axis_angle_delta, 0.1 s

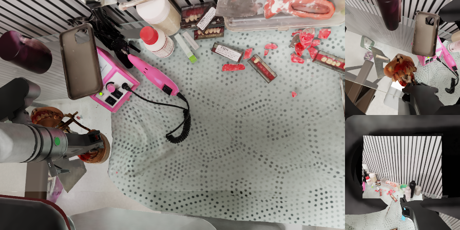R 241 -426 234, 76 29 -58, 37 -93 1, 66. L 162 193 43, 0 0 -100, 41 -91 0, 6. Camera 158 -200 727, 9 32 -94, 4 -95 -32

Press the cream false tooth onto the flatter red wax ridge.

left position: -0.1 0.0 0.1; gripper: 0.4
